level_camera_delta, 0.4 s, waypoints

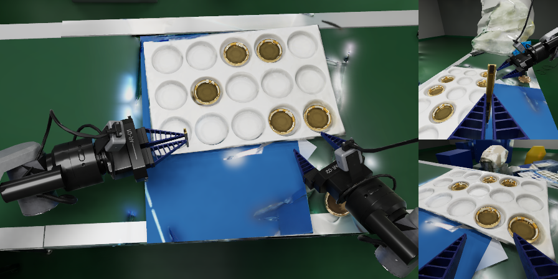R 234 815 249, -50 37 79, 85 1 53, 75. L -49 694 222, 95 7 29, 29 -1 -96, 10. Camera 879, 1 95 30, 100 -1 0

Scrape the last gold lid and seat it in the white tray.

R558501407501496501505 L500500500500500500490
